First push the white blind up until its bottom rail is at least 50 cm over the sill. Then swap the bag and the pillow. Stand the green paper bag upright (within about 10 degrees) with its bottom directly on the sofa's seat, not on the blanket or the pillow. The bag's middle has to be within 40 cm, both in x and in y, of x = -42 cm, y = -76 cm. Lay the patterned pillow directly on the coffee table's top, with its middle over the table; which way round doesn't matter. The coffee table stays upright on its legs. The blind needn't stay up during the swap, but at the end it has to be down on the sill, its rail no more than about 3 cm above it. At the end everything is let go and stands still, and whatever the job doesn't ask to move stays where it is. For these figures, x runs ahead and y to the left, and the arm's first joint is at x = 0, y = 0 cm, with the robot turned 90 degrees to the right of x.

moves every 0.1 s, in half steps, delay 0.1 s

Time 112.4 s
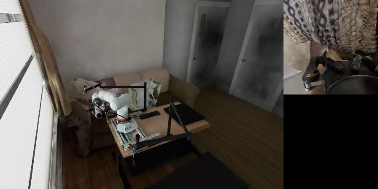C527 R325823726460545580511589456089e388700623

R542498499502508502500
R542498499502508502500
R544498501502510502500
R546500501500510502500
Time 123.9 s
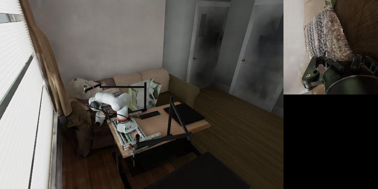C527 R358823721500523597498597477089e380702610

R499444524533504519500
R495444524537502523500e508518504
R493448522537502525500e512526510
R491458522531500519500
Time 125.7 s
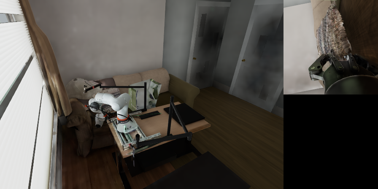C527 R358814723500504600483598496044e380704610

R498504512502500500460
R496504510500498500461
R494504510498498498462
R494504510498498498463
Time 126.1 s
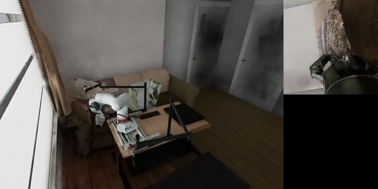C527 R358813723500502600482598498037e380704610

R494504510498498498463
R494506510
R494506510
R494506510
R494506510
R494506510
R494506510
R494506510
R494506510
R494506510
R494506510
R496488506
R498470500
R500442494
R502414488500498498490
R507374476502498496490
R509342464506498496490e465344463
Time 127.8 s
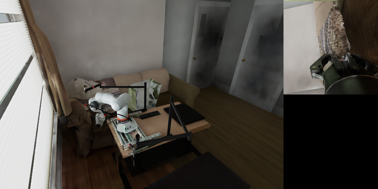C527 R360808723501501600483599499034e379698609

R503364464504496496466e471366465
R506352452506496496467
R522342443510498496468
R528372449510500496469
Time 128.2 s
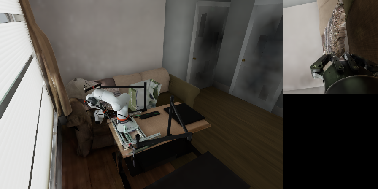C527 R359794721499500600485599500032e376686606

R530360435512500494469
R530348425514500492490
R526370435514500494490
R523356421514502494490
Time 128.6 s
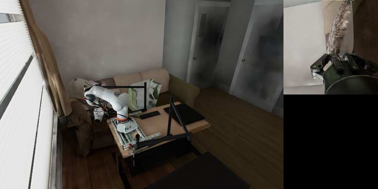C527 R361781715499497600488599503032e374674601

R521344411516502491490
R518360427518502493490
R511352410520504491490
R503346396520506487490
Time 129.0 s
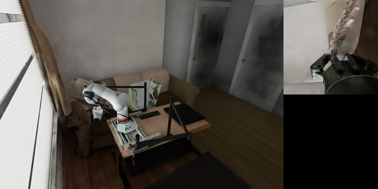C527 R361769706498496600489599504034e374662594

R505368414518506487490
R495368398516506487490
R488368386516506487490
R497386408516506487490
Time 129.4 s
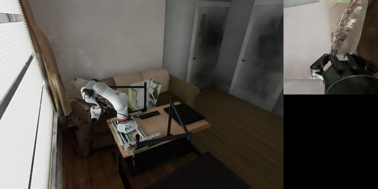C527 R358757693498493600491599507034e376651585

R495394408514506488490
R495400412512506488490
R493400410512508488490
R498408424514508490490
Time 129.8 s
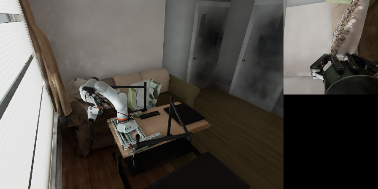C527 R353750682499492600494600508034e379644579

R491406420512506490490
R489406416512506490490
R485404410510506490490
R492412422510506490490
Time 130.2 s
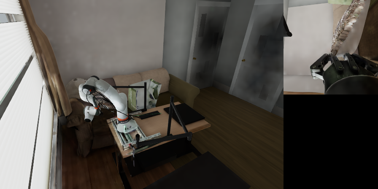C527 R349745674500493600495600507034e382639575

R489412420510504490490
R489410418508504490490
R487406412508504488490
R494414424508504490490
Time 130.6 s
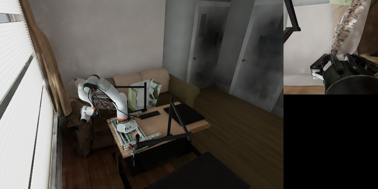C527 R343739663501495600496600505034e386634571

R492410422506504490490
R491410420506504490490
R487406414504504488490
R494414426506504490490
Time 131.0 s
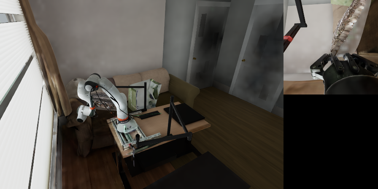C527 R339734654501497600497600503034e389629568

R483402412500504490490
R473390399496504490490
R462372385490502490490
R473388407494502492490
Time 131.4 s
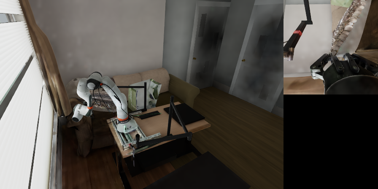C527 R333727643501503600498600497034e395624566

R473382407490500492490
R477376407486502492490
R473368399480502493490
R483390418486500492490
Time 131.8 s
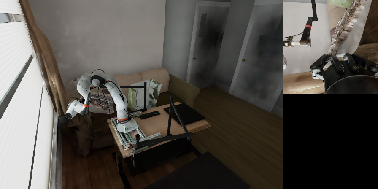C527 R326716631501514599497599486034e404617565

R496416444494498492490
R511446472502498492490
R518468485506500490490
R520478489508500490490
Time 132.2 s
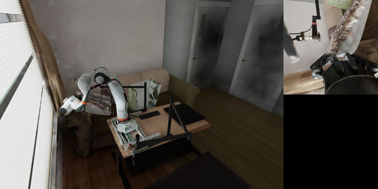C527 R322706623501521598496598479034e411612566

R520478489508500490490
R518476487508500492490
R512480488506500494490
R508484490
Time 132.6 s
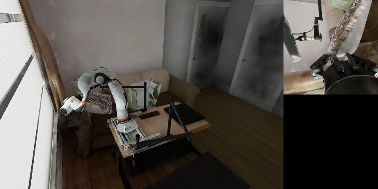C527 R324705623502519598499598481034e411612565

R504490496
R502494502
R502498504
R500502504
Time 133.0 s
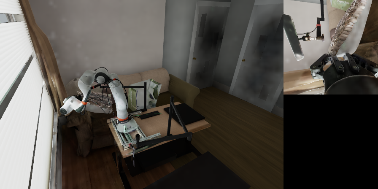C527 R325703622502518598500598482034e412612565

R500504502
R498504502
R496504500
R496502500
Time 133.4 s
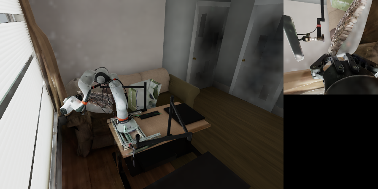C527 R325703622502518598501598482034e413611565

R496502500
R465472483500490500490
R435440466500480498490
R426406438494478500490
R427382416486480504490
R449374398478486507490
R472376389470492509490
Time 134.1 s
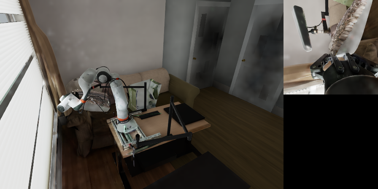C527 R317692614494521598502598479034e418609565

R494386382466500507490
R508392380464504507490
R516402373464508507490
R518408369464508509490
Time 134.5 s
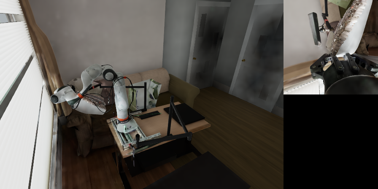C527 R317675597493537593498593463034e428605566

R516426379466508509490
R513442392470508507490
R511454402474510507490
R502468430482508505490
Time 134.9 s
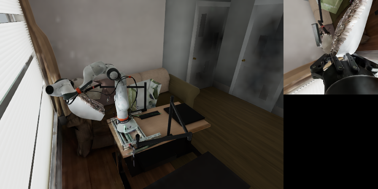C527 R323664580496553585493585447034e434604566

R502476428482508505490
R505480422480508507490
R511480410476510507490
R505482422480510509490
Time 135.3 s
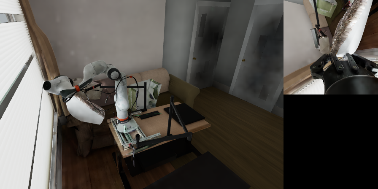C527 R328660569499562579490578439034e435604565

R509486416480510509490
R513490414480512511490
R519496405478514511490
R511496420482512509490
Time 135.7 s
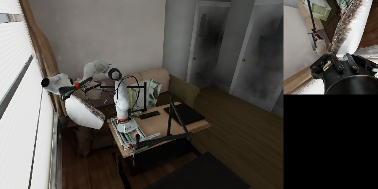C527 R332659559501568574487573433034e435604564

R513500418482512509490
R517504415480512509490
R523508405478514509490
R515506419482512509490
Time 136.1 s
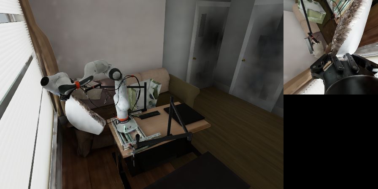C527 R338660549503573568484568428034e436604563

R517508417482514509490
R521512415482514509490
R527516407478516509490
R517514421482514507490
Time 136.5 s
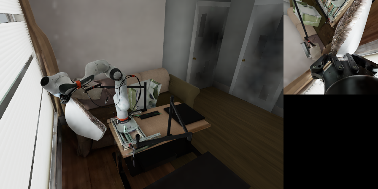C527 R343662539505578563480562424034e436604562

R521514419482514507490
R523516417482516509490
R531520407480518509490
R521516419482516507490
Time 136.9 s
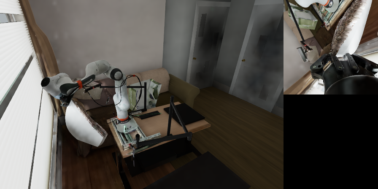C527 R349664529507582557477557421034e437604562

R523520417482514507490
R525524415482516507490
R529530407480518507490
R521528419482516507490
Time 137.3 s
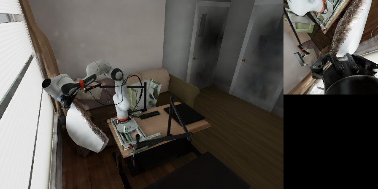C527 R356667520508584553473553420034e438604561

R521532415482516507490
R521538411482516509490
R527542401480518509490
R517538411482516507490
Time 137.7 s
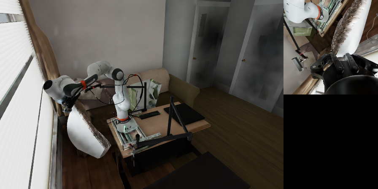C527 R362670511510586549470550419034e438604560

R521536409482518507490
R523536405482520507490
R529540397480520507490
R519534409482518505490
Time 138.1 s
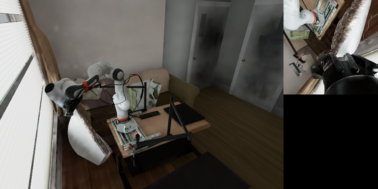C527 R368674502511588546466547418034e438604559

R523534405482520505490
R525532403482522505490
R531534393482522505490
R523528405482520503490
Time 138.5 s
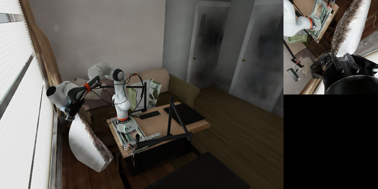C527 R376678492512590542462544418034e438605557

R527526401484522503490
R529522397484524501490
R532522385484524501490
R523516395484522501490
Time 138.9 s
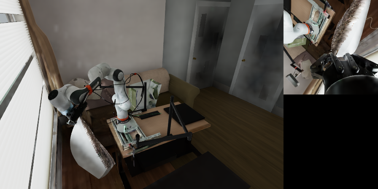C527 R382681485513590541459543419034e437605555

R524516389484524499490
R526514385484526499490
R532514377484528497490
R524510389486524496490
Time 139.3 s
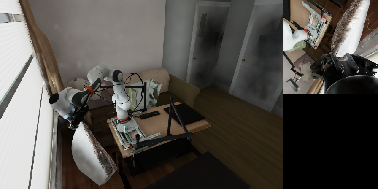C527 R388684476515591539455542421034e435606551

R528510387486524494490
R532510383488526494490
R540510377488530492490
R531508391488526492490
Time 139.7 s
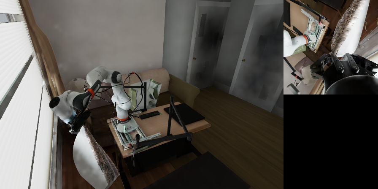C527 R395686464518591537451541423034e432609546

R534506389490528490490
R538506389492528488490
R546506382492530488490
R539502397494528488490
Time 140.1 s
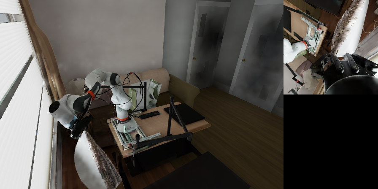C527 R401688456520591536448541425034e430612541

R545502397494528486490
R547502394493530484490
R554504388493532482490
R543502401493528484490
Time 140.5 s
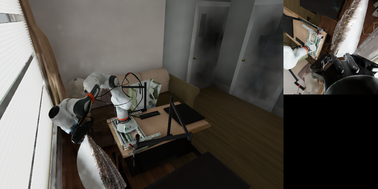C527 R408690447525590535445543429034e427615535

R547504398495528482490
R551506398495530480490
R559508392495532478490
R547504404495528480490
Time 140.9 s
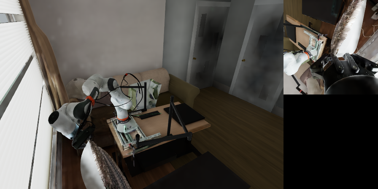C527 R416692438531589534442545432033e425620528

R551506404495530480490
R555508402495530478490
R563510396495532478490
R551506406495530480490
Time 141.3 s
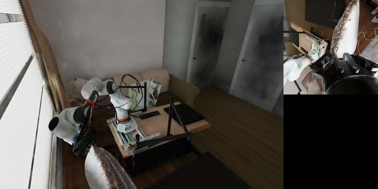C527 R424695430537587532441549435032e424625523

R555510404495532478490
R559514402493534476490
R567516394493536474490
R553512404493532478490
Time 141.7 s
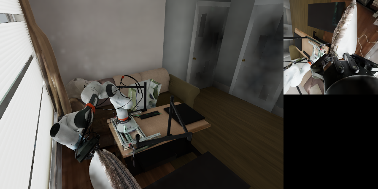C527 R433698423543585531441553439031e424630518

R559514406495534476490
R565514406495534474490
R573516404495536472490
R559510412495534474490
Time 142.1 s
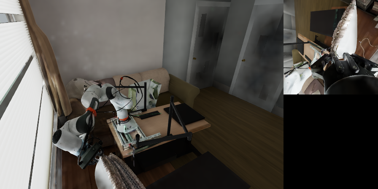C527 R442703416550582529441556442031e424634514

R563512416497534472490
R567512420497536470490
R577516417499538468490
R564510426499536472490
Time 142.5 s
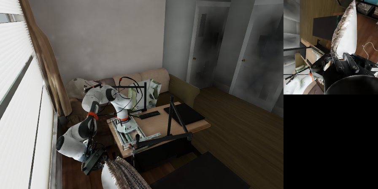C527 R452707411557578526442560444030e424638511

R570514436501534470490
R576516444503536468490
R584518447503536464490
R568510452505534468490
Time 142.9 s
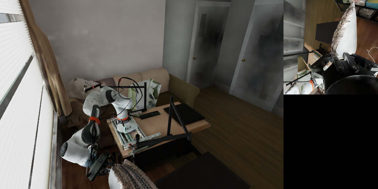C527 R463712407565573522445565447030e424640509

R569510460507534466490
R571508466509534464490
R581510467511536462490
R563502468509534466490
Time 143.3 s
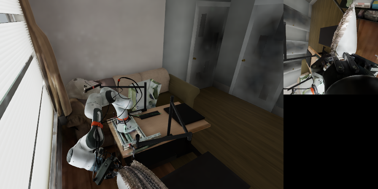C527 R474717406572566521450571451030e424642508

R563504476511532466490
R563504482513530464490
R572504488515530460490
R556498484513530464490
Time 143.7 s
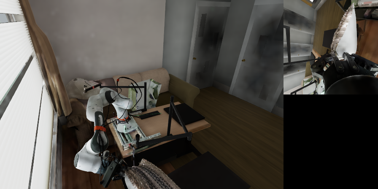C527 R485722409579557521455578456030e424643508

R558500488513528464490
R558502492515528464490
R564504496517528461490
R552496488515526466490
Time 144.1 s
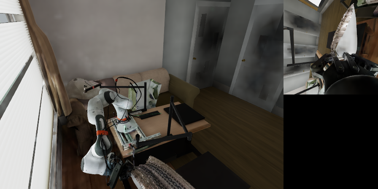C527 R495727414585548522463584461030e423644507

R552498492517526465490
R552500496521524467490
R558504502523524465490
R546498493521524469490
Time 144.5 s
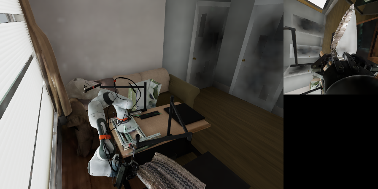C527 R506732421589537525472590466030e422647506

R546504495521524471490
R544508497523522473490
R548516502523522475490
R538506493521522477490
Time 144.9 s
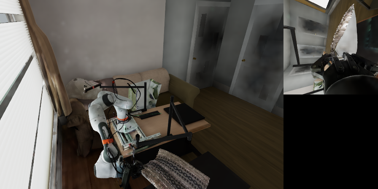C527 R512737426591531527477593471030e421650504

R530522487519522483490
R521536479518522489490
R517552477518522495490
R513538474516520495490
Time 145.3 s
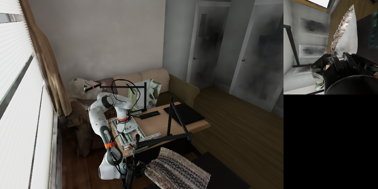C527 R517744431592528528479595475030e421654503

R507550470514518494490
R501558466514518492490
R499572460512518492490
R497558454512520492490
